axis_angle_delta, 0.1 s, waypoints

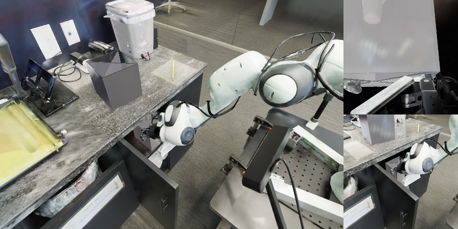R 792 192 153, 81 -1 -59, 1 100 1, 4. Camera 278 548 909, 46 -52 -72, -74 -67 0

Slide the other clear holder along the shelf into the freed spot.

position: -0.3 3.6 0.8; rotation: -0.42 0.05 -0.91 0.6; gripper: 0.0
